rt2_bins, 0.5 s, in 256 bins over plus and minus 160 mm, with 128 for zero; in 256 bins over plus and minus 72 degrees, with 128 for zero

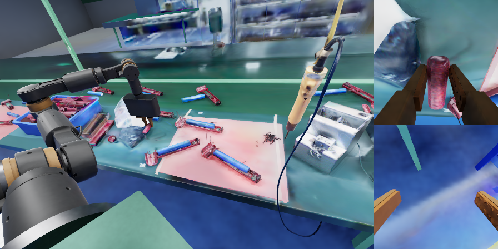R 570 -439 -231, 66 -3 -75, -4 -100 1, 72. L 406 672 75, 0 1 -100, 47 -88 -1, 20. Base. Head 46 42. Camera 127 39 554, 49 62 -62, 70 -70 -15

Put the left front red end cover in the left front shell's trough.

0 128 128 128 128 128 128 0 66 52 127 127 128 187 198 128 128 128 128 128
